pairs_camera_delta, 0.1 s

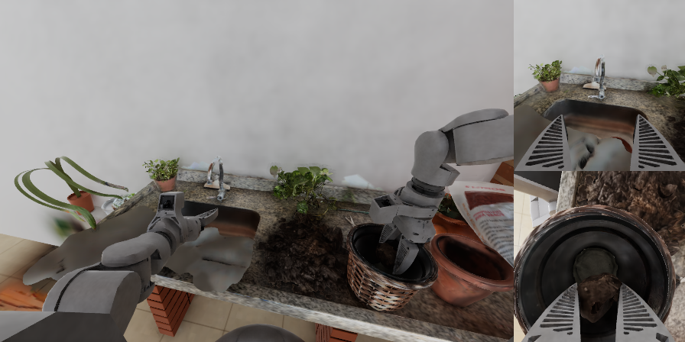R 372 242 578, 1 86 52, 2 -52 86, 68. L -193 130 660, 2 -7 100, 100 0 -2, 118. Base. Camera 608, 1 -89 -46

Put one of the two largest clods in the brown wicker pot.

R: position x=-1 y=+35 z=+18 rotation rx=+0.3 ry=+0.0 rz=+0.6 grip=-41 | L: position x=+0 y=+0 z=+0 rotation rx=+0.0 ry=+0.1 rz=+0.0 grip=-1 | base forward=+0 left=+0 turn_left=+0.0
